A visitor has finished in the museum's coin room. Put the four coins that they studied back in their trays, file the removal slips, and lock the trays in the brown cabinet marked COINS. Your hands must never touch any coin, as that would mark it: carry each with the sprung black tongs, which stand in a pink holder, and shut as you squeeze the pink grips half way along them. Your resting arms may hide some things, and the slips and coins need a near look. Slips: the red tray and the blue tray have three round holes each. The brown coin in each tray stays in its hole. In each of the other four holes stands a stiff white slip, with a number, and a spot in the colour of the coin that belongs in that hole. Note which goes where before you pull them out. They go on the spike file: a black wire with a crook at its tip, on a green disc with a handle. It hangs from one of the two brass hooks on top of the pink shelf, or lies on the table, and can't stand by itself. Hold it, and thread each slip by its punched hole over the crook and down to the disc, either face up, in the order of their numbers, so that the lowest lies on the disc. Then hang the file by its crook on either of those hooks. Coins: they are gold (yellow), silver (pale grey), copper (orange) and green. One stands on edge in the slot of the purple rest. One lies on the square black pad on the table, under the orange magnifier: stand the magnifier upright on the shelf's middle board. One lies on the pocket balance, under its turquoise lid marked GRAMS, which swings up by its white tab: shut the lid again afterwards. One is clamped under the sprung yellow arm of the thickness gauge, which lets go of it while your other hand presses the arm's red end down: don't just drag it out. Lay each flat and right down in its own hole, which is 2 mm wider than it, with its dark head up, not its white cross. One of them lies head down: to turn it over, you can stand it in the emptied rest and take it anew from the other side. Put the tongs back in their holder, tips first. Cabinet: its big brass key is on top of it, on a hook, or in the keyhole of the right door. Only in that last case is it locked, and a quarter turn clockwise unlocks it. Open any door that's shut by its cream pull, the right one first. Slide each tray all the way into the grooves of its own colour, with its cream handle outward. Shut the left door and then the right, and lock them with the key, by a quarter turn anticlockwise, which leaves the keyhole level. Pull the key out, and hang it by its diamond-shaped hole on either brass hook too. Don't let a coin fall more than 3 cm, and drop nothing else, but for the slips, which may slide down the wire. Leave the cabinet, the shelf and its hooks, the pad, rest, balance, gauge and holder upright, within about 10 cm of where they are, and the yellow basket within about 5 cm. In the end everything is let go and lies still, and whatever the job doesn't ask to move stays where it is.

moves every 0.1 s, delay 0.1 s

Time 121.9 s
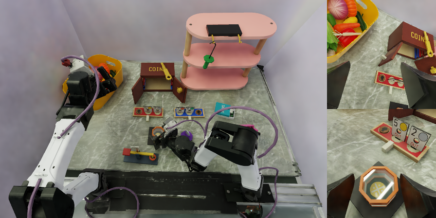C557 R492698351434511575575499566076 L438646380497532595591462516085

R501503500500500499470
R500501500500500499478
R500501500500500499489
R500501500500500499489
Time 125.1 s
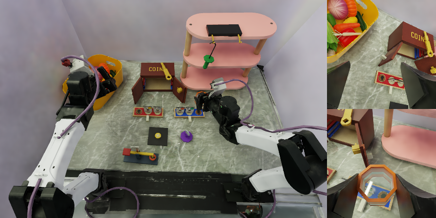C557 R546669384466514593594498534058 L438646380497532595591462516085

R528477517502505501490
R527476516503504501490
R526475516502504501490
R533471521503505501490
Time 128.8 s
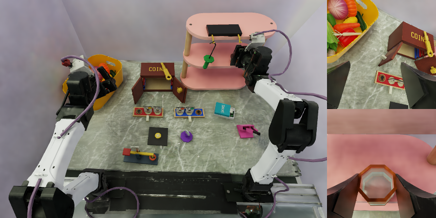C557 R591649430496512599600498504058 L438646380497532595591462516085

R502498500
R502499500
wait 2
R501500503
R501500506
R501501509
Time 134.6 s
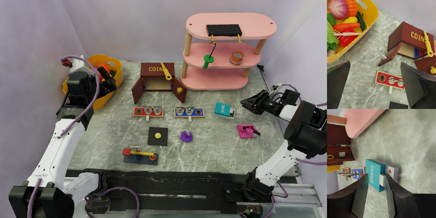C557 R602695388451544575557581490029 L438646380497532595591462516085

R480519481492496511500
R482517484494497509500
R482515487495497508500
R480515487496497507500
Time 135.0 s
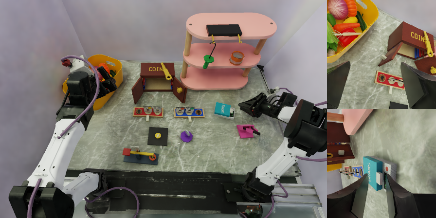C557 R601698387450544575555583487029 L438646380497532595591462516085

R479516487495496507500
R479516487495497507500
R483514487495497507500
R485512486495498507500
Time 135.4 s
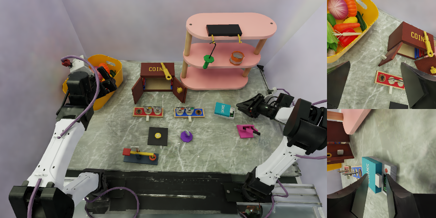C557 R599700388449543574554583488029 L438646380497532595591462516085

R487510486495498506500
R487510485495497506500
R487510485494497506500
R486510485494497506500
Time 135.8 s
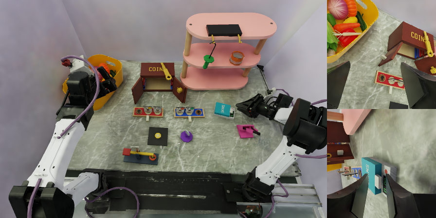C557 R599700388449543574554584488029 L438646380497532595591462516085

R487509486495497506500
R490506489496498505500
R494502494498499503500
R498499498
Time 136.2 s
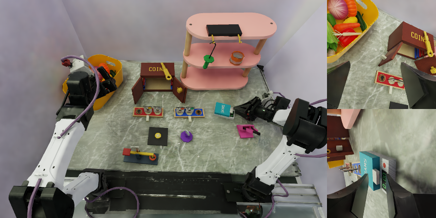C557 R596703384446544572550585486029 L438646380497532595591462516085

hold
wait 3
R496500500500499500500
R491500501501499499500
R489500502
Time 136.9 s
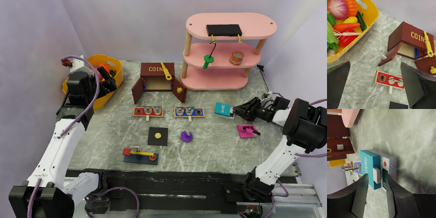C557 R594703384444543571549586486029 L438646380497532595591462516085

R489500502
R493499503
R496500504
R500500505501502497500
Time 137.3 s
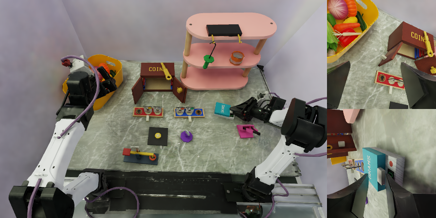C557 R590703384442542570548587487029 L438646380497532595591462516085

R502499505501502497500
R503496505501503497500
R503493505501503497500
R501485505501502497500
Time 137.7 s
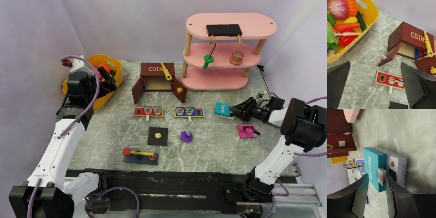C557 R589703384442542569547587487029 L438646380497532595591462516085

R500477505502502496500
R499472506502502496489
R498469508503502496489
R499475508502503497483
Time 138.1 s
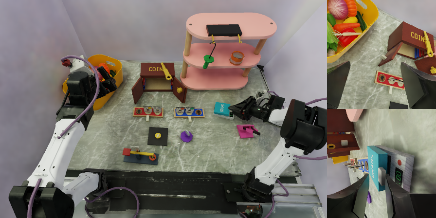C557 R588699384442543569548587487019 L438646380497532595591462516085

R501482509502503497491
R504486509502503497494
R505488509502503497500
R506488509502503497491
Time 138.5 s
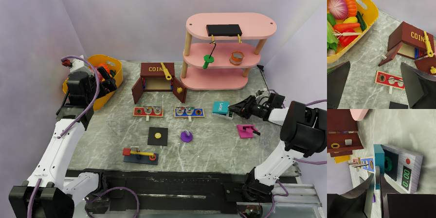C557 R586697384441543569547587486009 L438646380497532595591462516085

R506488509503503496491
R506488509503502496493
R506489509503502496493
R507492508503502497494
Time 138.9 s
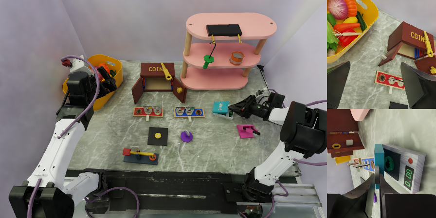C557 R586695384442543569548587485007 L438646380497532595591462516085

R502491507502502491494
R497490505500501486494
R493487505498500481494
R491487505497499478494
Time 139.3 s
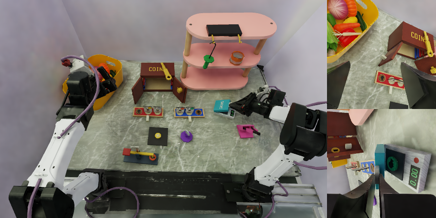C557 R586692386449549570556581484007 L438646380497532595591462516085

R491491503496500478494
R491496500494501478494
R491499498493501478494
R491498499493501478494
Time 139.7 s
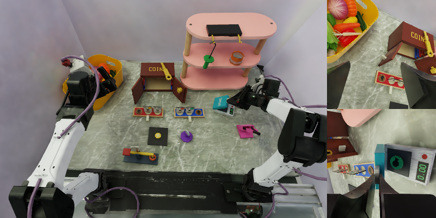C557 R582688388460562567572567482007 L438646380497532595591462516085

R492498500493501478494
R492498501494502478494
R492498501494502477494
R492498501494502477494
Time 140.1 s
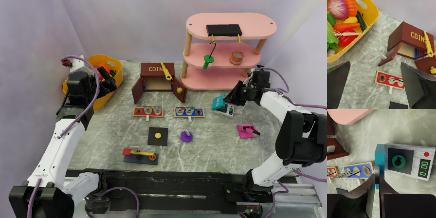C557 R577685389474573563584549478007 L438646380497532595591462516085

R493499502494502477494
R494502503494502477494
R494507503493502476494
R494513503492503476494
